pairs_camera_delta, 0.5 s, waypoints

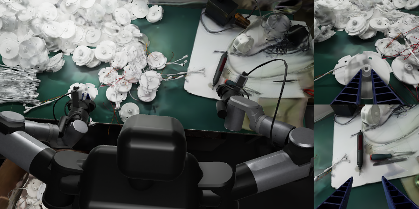R 333 -76 1245, 17 -44 88, 90 43 4, 60. L -349 -49 1304, -2 -66 76, 100 0 3, 20. Camera 1320, 1 -33 -94

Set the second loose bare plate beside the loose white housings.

R: position x=+0 y=+0 z=+0 rotation rx=+0.0 ry=+0.1 rz=+0.0 grip=+1 | L: position x=+59 y=+70 z=+37 rotation rx=+2.0 ry=+1.2 rz=+1.6 grip=-20
